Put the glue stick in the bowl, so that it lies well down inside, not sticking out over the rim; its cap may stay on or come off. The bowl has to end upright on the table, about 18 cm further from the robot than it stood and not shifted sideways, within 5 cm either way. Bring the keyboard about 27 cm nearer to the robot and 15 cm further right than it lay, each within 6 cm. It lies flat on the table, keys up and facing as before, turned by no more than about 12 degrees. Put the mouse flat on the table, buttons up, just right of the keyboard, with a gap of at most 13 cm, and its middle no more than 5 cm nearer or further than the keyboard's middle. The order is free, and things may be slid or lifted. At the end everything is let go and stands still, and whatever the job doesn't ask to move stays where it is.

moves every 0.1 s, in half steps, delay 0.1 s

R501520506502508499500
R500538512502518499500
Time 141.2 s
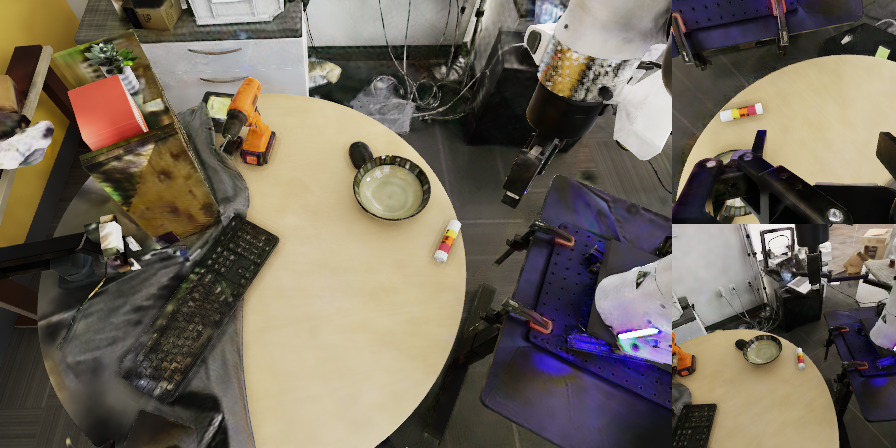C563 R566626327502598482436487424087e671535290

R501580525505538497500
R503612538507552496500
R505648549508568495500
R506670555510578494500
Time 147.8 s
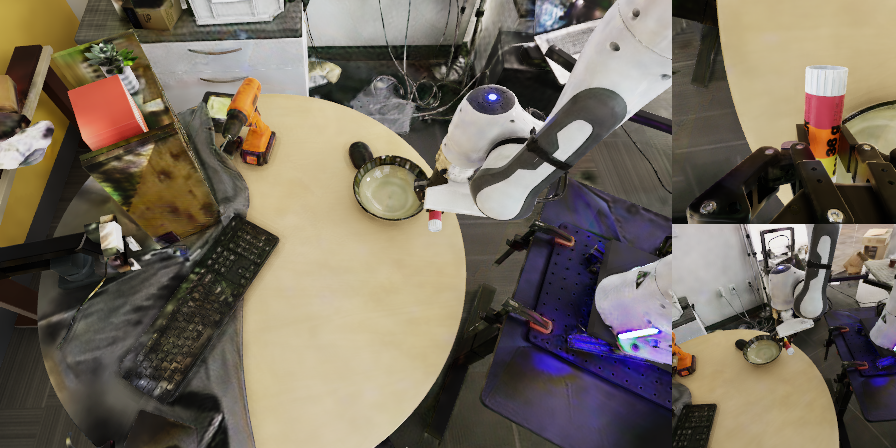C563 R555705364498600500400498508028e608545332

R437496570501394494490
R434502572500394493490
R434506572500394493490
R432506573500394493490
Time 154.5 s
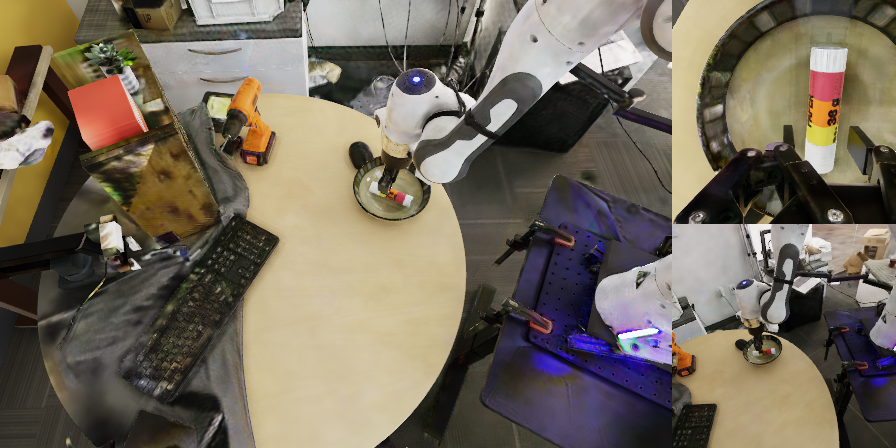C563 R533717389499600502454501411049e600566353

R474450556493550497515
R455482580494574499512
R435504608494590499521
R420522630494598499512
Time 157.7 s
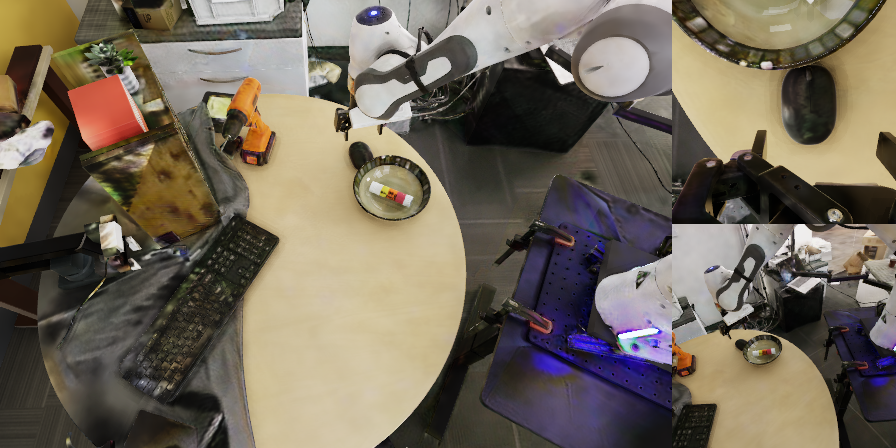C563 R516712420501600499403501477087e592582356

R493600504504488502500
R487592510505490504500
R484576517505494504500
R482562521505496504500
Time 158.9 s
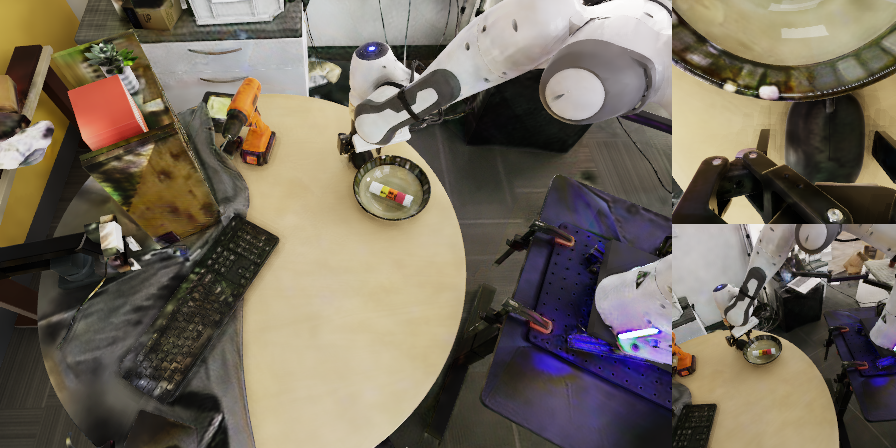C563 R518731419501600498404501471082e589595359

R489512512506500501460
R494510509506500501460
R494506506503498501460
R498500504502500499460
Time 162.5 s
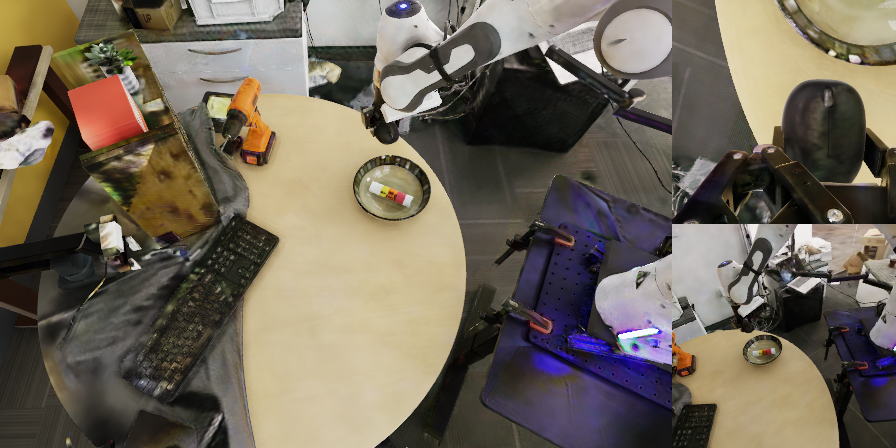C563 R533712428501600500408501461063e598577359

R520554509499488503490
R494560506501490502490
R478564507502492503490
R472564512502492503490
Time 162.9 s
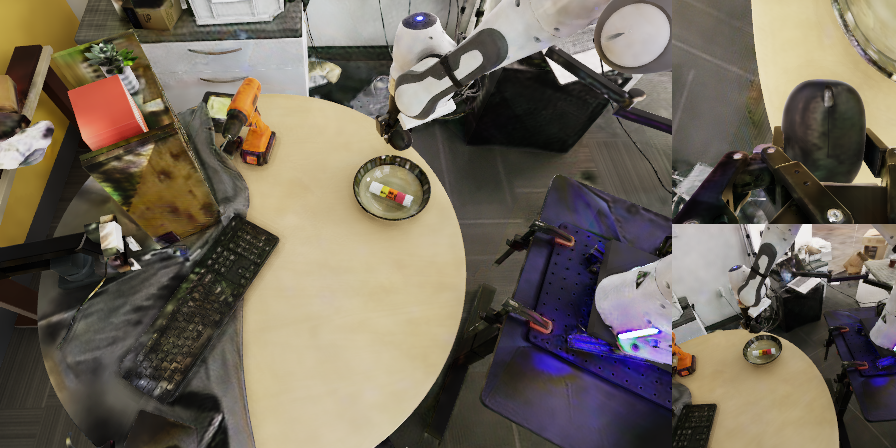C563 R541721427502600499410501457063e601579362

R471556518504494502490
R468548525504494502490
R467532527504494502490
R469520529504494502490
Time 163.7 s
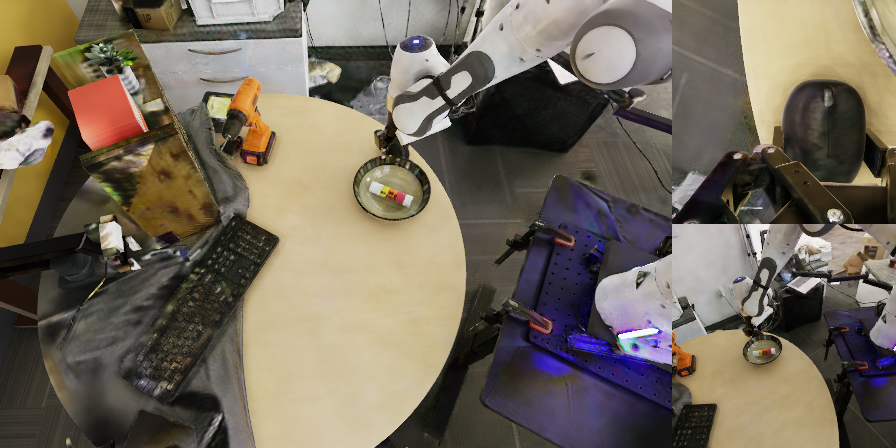C563 R541732426501600498410500457063e599587365

R474498523504494502525
R474498523504494502518
R474498523504494502508
R477500519504494502500
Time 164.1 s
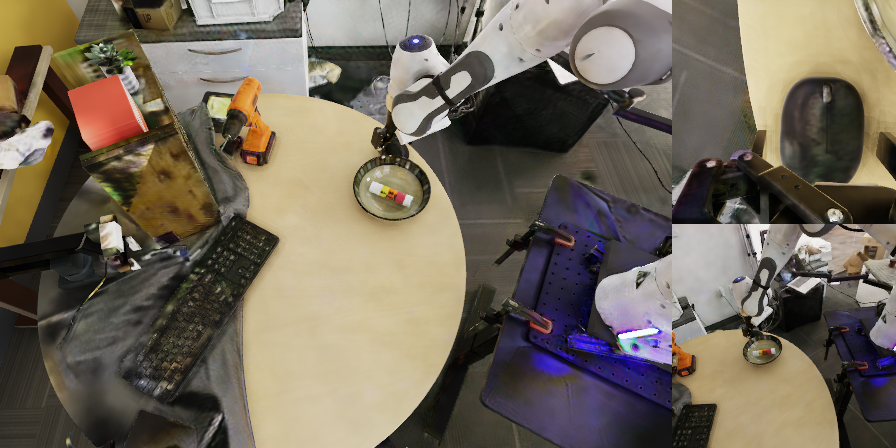C563 R540732427501600498410500456087e599588365

R481500514
R489500509
R496498505
hold
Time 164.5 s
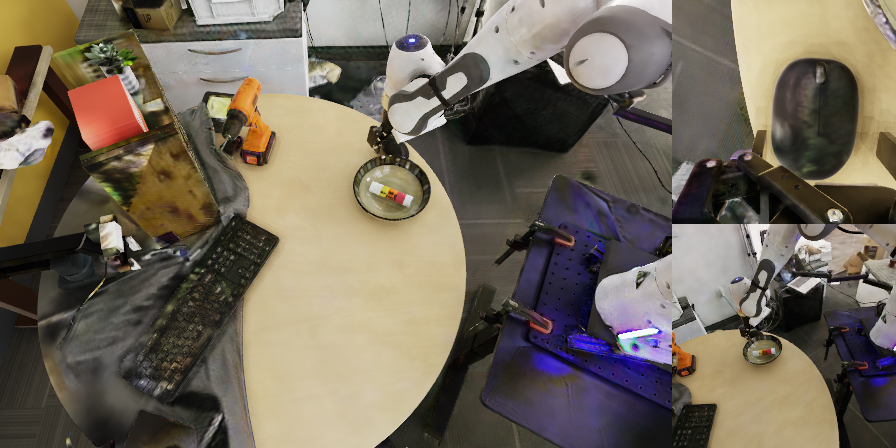C563 R537732429500600500411500454087e598590365

R503498498
R503498498
R505498497
R505498497
R505498497
R505498497
R505498497
R503498498
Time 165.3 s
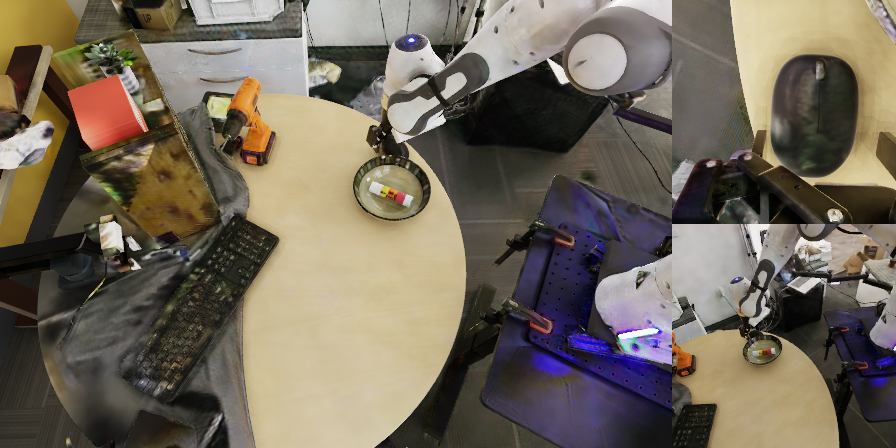C563 R537732429500600500411500454087e598590365

R503498498
R502496499
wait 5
R502474499
R502452499
R496426493
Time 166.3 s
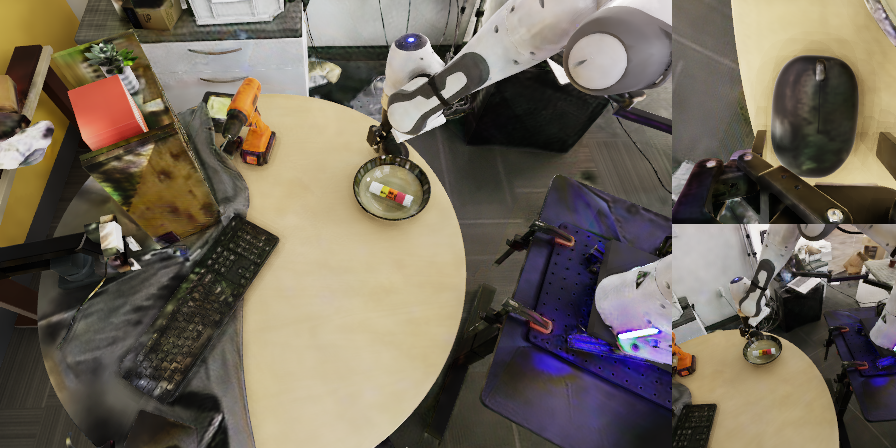C563 R537731430500600500411500454087e598589365

R492406486
R466420465497496502500
R442440444493492504500
R407470419491488508500
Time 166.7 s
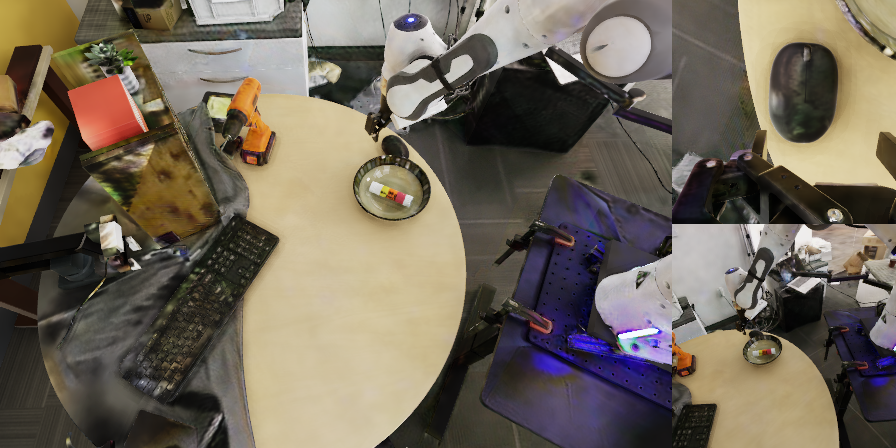C563 R534720430500600500412500453087e599583363

R383490403489484509500
R365502396490482514500
R350506398491480515500
R341508403493482519500
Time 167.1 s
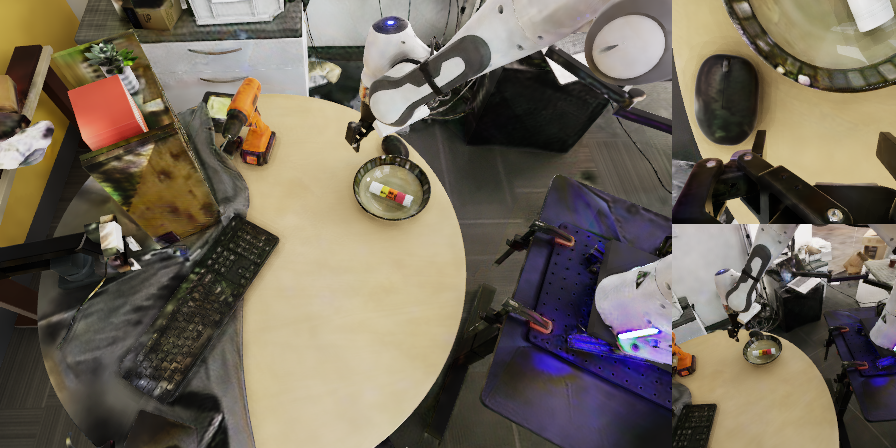C563 R518716416496600496416494445087e595581359

R337514408493482519500
R334518410495482522500
R332520411497482525500
R330520412497482530500
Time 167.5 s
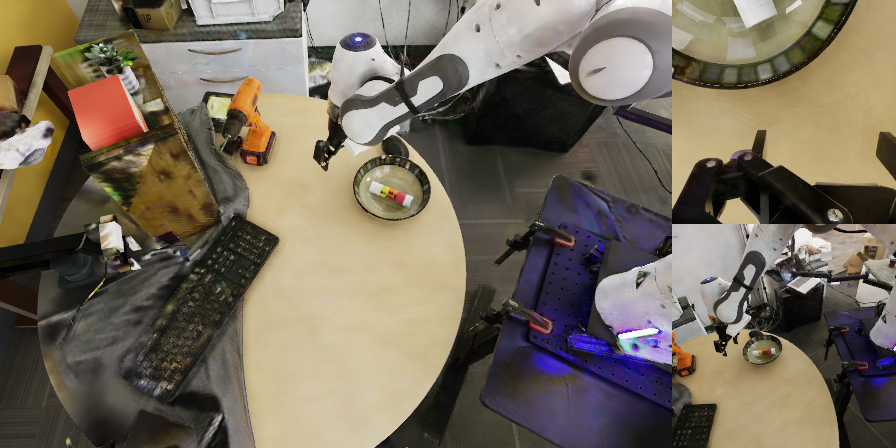C563 R497715401489599493424487437087e589585355

R327520415499482533500
R325520416502482537500
R323520417504482540500
R322520415505482546500
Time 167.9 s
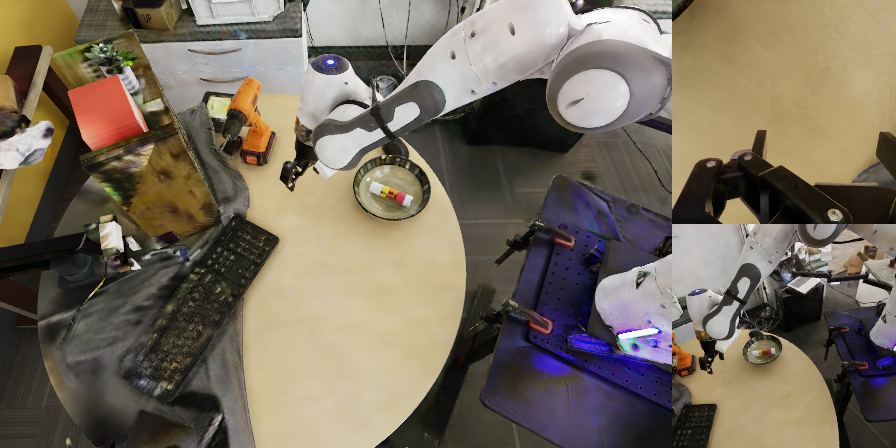C563 R475715386478597492433479428087e582592350

R322520415508484551500
R335520424509486553500
R347520432509486553500
R380530450506490543500
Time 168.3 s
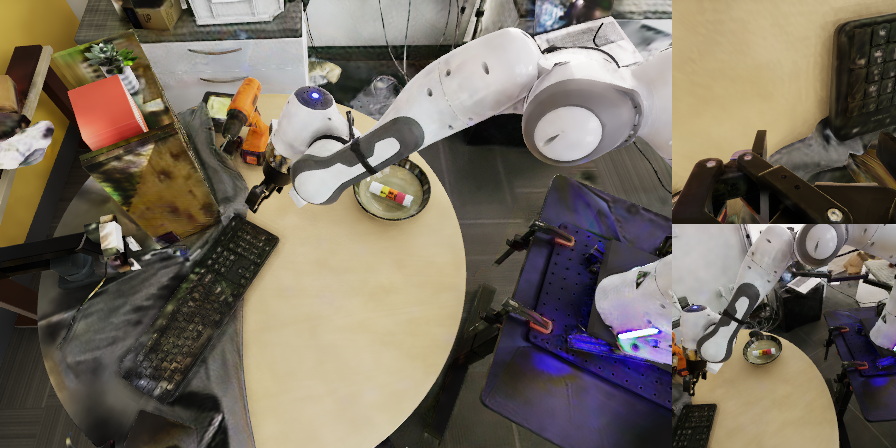C563 R451715371458591492448469421087e577603345

R406540466505494535500
R436556483503500524500
R453566492503504517500
R465560496501506513500
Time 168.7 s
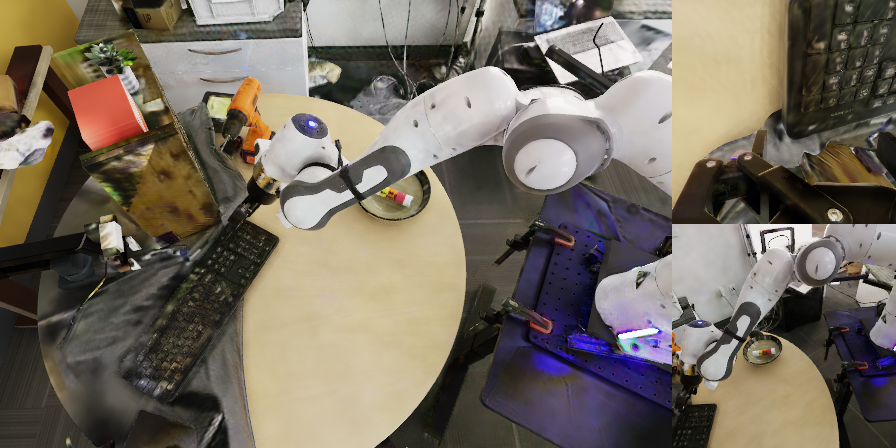C563 R440719363448585491457464417087e574614341

R470550497502506511500
R474540500502506511500
R477532500501504509500
R480524503501504509500
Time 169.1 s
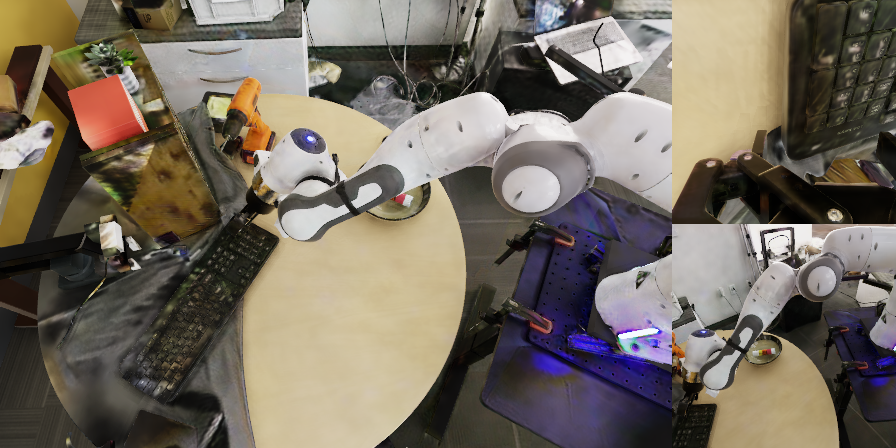C563 R438725362446584491457464417087e573623338

R485518502500504507500
R488516503499504506500
R489512502499504506500
R490512499
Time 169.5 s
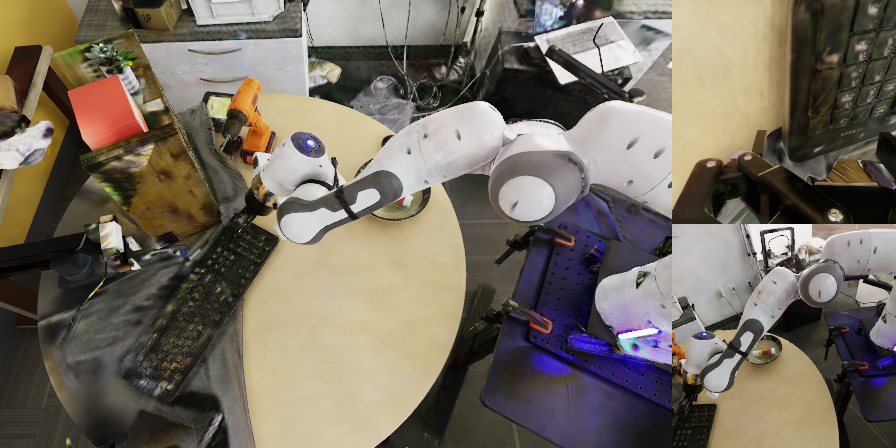C563 R437726362445583492457464417087e573626337

R492514498
R493512497
R496510498
R497504502
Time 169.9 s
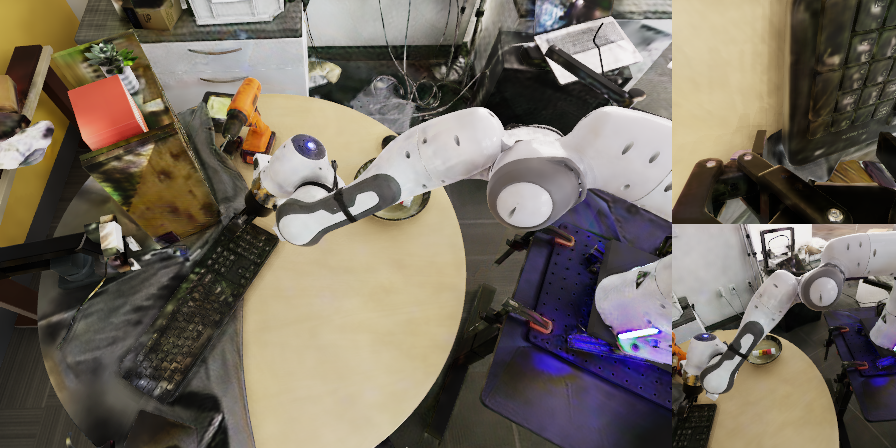C563 R436727362444583492456463418087e573628335

R498498504
R498496504
R498496501
hold
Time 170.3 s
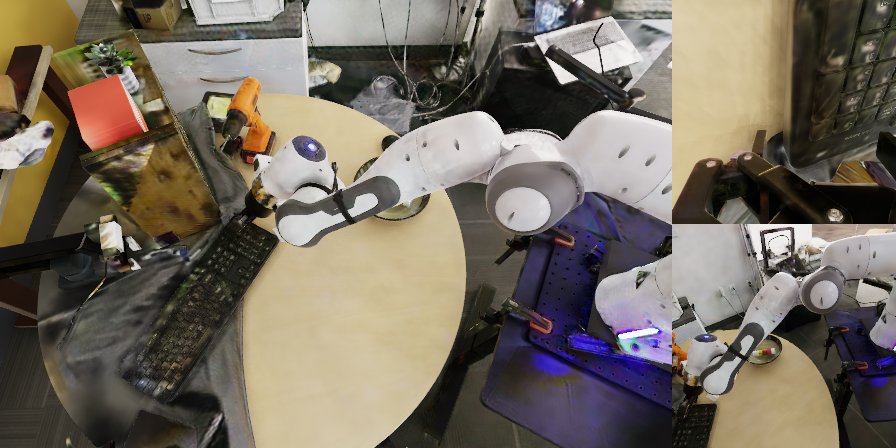C563 R436728362443582492456462418087e573630335

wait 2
R497500492
R495500484501500502500
R496500479499498498500
R501502476500498496500
R512502474494494487500
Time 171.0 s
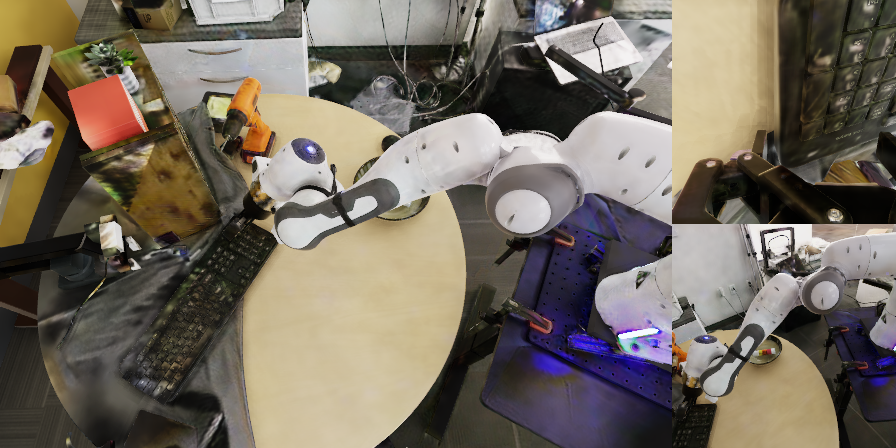C563 R435727360443582492457462418087e572630334

R523504472490492480500
R531504471489490474500
R531496471488490472500
R532492468488490472500
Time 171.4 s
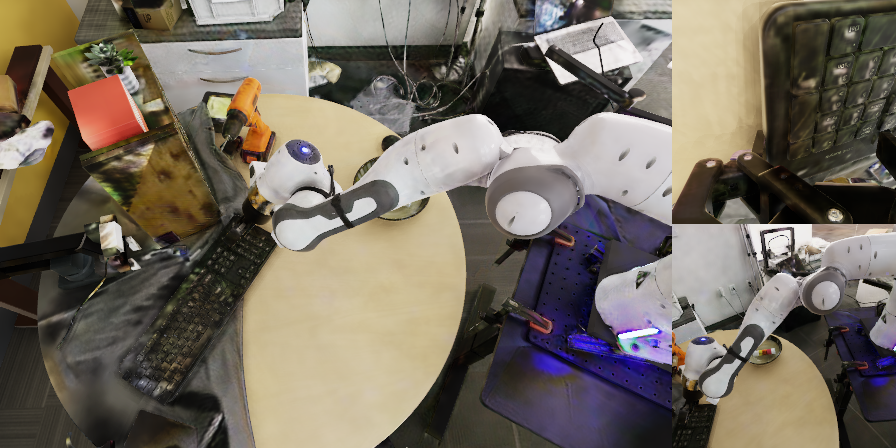C563 R436729356448584488458462417087e572629333

R533492463488490472500
R536494459487492475500
R536496456487492475500
R539496452487492475500
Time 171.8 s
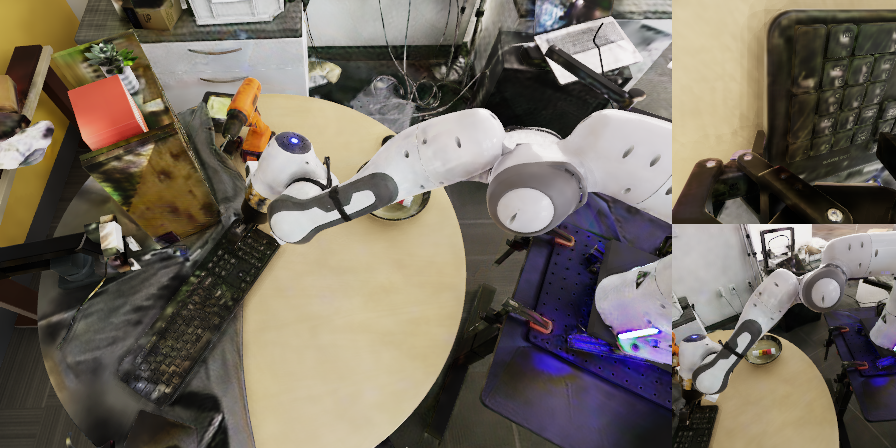C563 R439729353456588482458462417087e572627334

R539496450489492474500
R538496448489492474500
R539496445489494474500
R538492460491496478500
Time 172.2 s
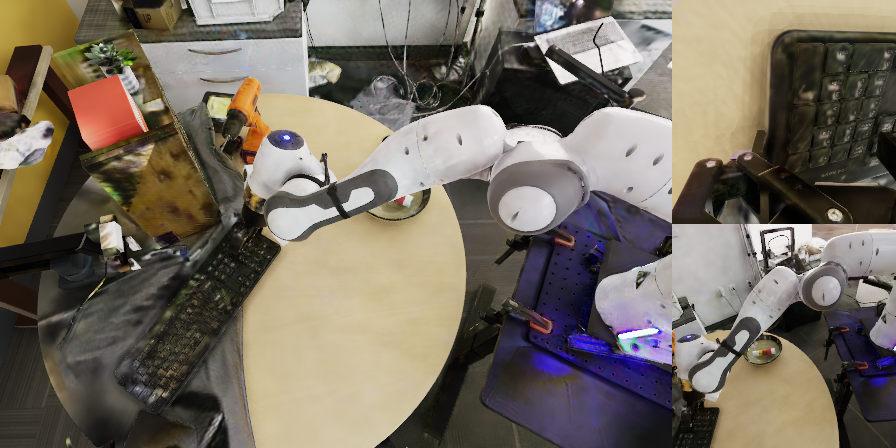C563 R442729349464590477459462417087e571626333

R538488474491498482500
R528486492495494492500
R521484503500490500500e502448518
R506482517506482517500e505454527
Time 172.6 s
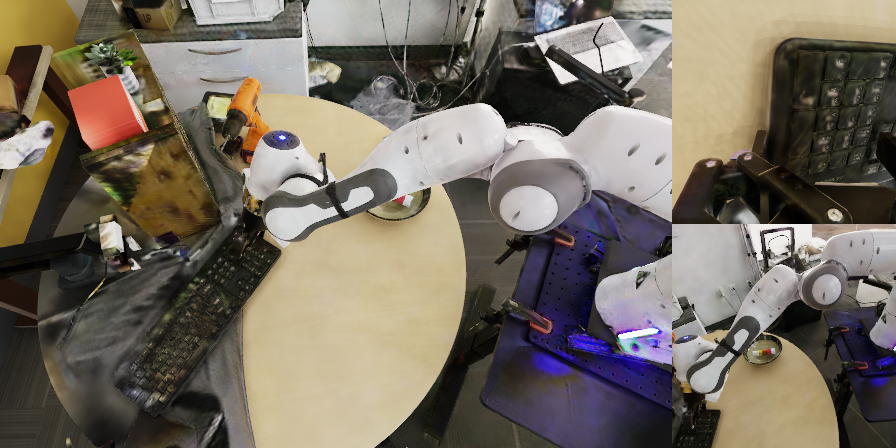C563 R444729346467591474460462417087e571625333

R492482529512478530500
R486486535513476537500
R486490530513476537500
R484494527511476536500
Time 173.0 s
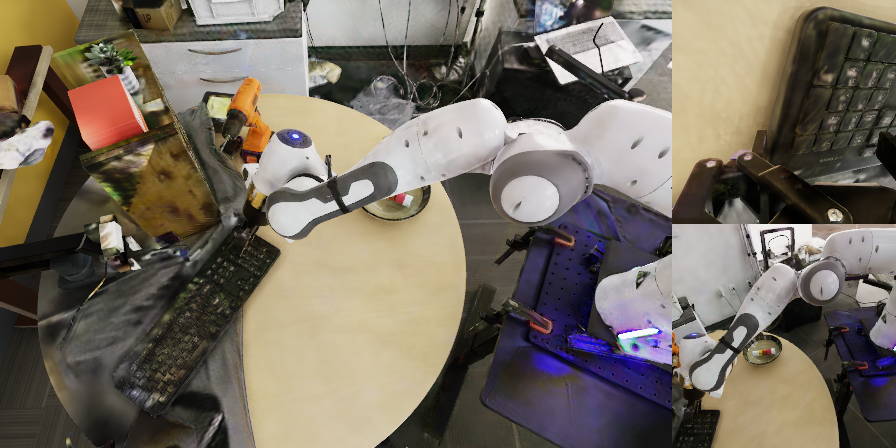C563 R440727350455586475475461411087e572624336

R479498520511478536500
R476502515512478535500
R472504515512480535500
R472504515512484530500
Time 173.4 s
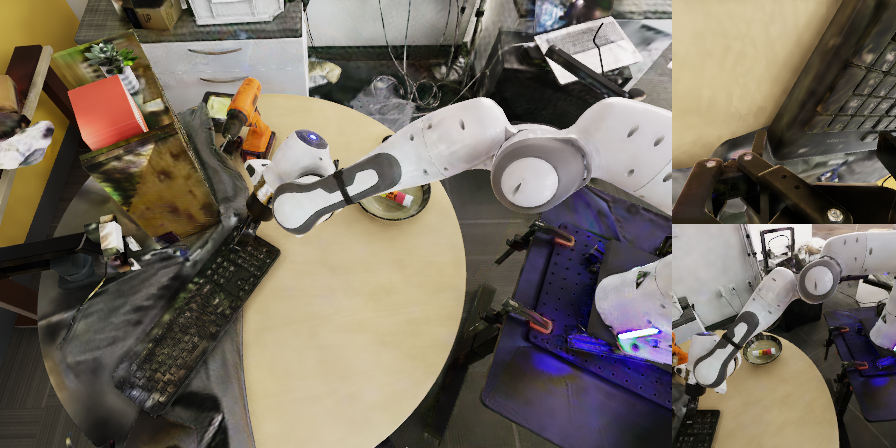C563 R437726353443578474493463407087e574628339

R474504519510486527500
R482504516508492516500
R490502514505496508500e497524480
R495502510
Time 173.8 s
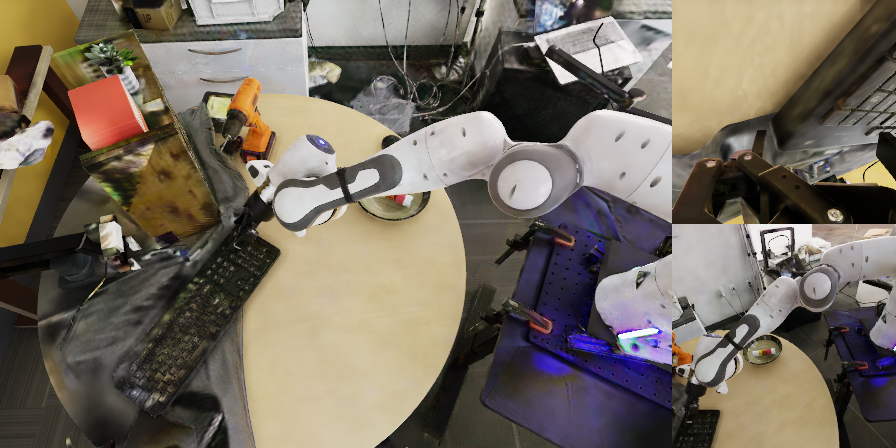C563 R434727354435571472503466406087e575634338

R495496503
R496496500
hold
hold
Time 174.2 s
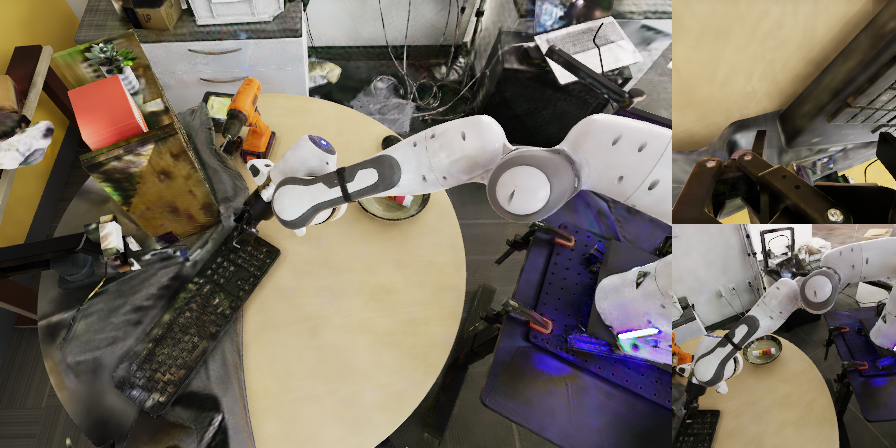C563 R433727355434570473503467406087e575635336

hold
hold
hold
hold
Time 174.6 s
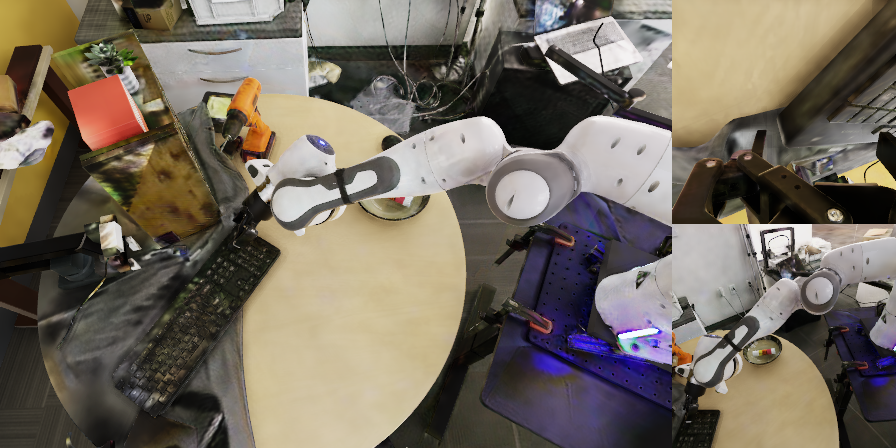C563 R433727355434571473504468405087e575635336

hold
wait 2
R500500493500498500500
R502500487500494500500
R505498481499488498500
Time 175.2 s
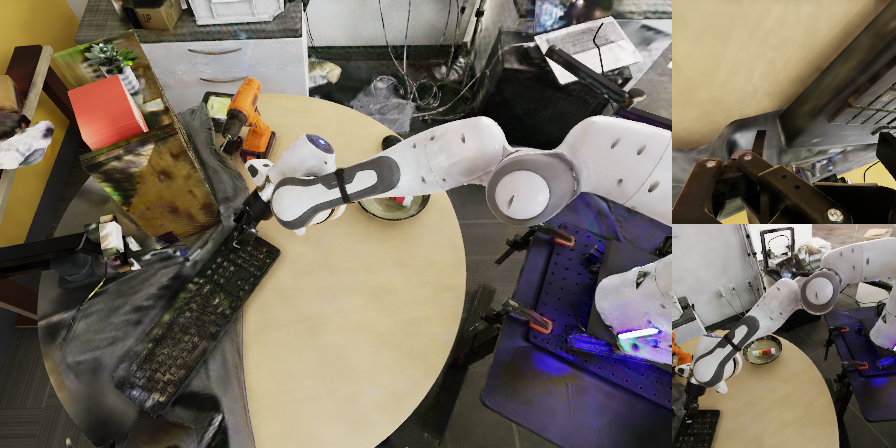C563 R433727355435571473504468405087e575636336

R508498479501484497500
R517496478501474497500
R525492480502466496500
R533490482502460496500
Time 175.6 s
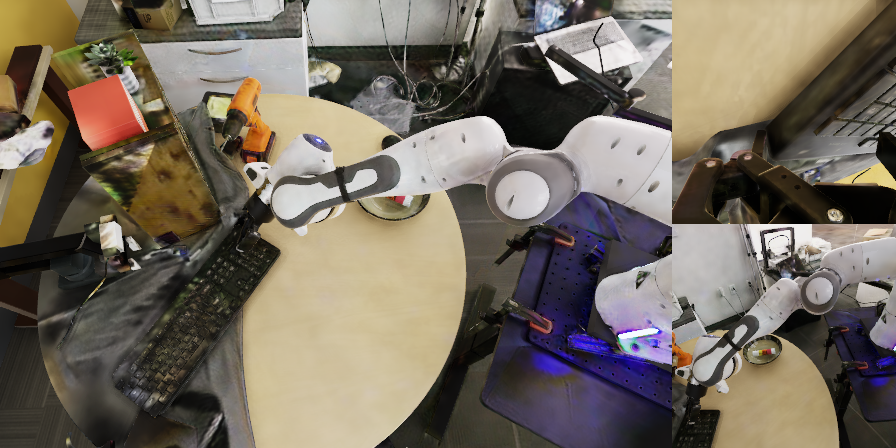C563 R434728352439572467511467406087e575635336

R539490480502456496500
R547490473504452495500e502470522
R553492467504450495500e500470519
R557492462504448495500
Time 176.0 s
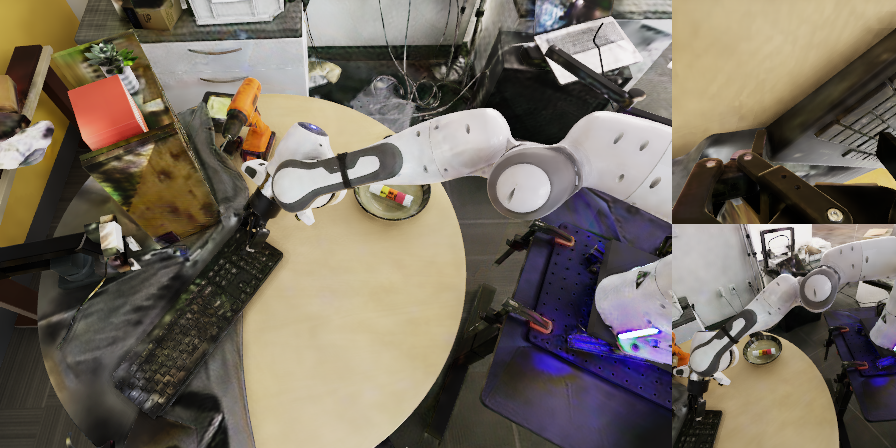C563 R440728350448574457528467410087e576634338

R560492456503446493500
R566494452503442493500
R574494449503440493500
R573496447505442490500e494468506
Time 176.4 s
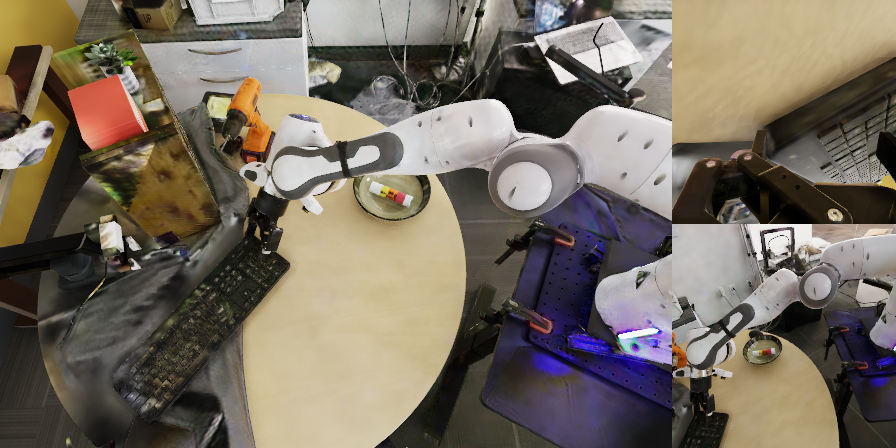C563 R449727345463575446549466419087e575632339

R574496445508446486500
R560494441508464479500e486462490
R547494440506478472500
R546494438507490465500
